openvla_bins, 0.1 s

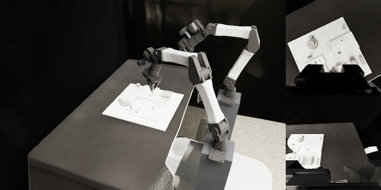R 256 -248 1517, -68 42 60, 40 -48 78, 74. L 59 -35 1377, -26 61 75, 76 -35 55, 14. Camera 819, 0 -85 -53

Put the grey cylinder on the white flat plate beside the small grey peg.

128 128 128 128 128 128 255 131 135 118 125 127 124 0
